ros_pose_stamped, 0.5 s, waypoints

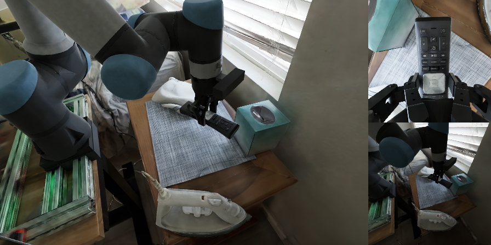R 417 -125 159, -1 0 -100, -91 -42 1, 45. Camera 248 -468 559, 18 65 -74, 91 -39 -13
pose: {position: {x: 0.4169, y: -0.1253, z: 0.1591}, orientation: {x: 0.843, y: -0.539, z: -0.003, w: 0.003}}
gripper: {position: 0.0455}

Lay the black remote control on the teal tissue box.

pose: {position: {x: 0.5105, y: -0.1614, z: 0.1808}, orientation: {x: 0.734, y: -0.680, z: 0.001, w: 0.001}}
gripper: {position: 0.0053}
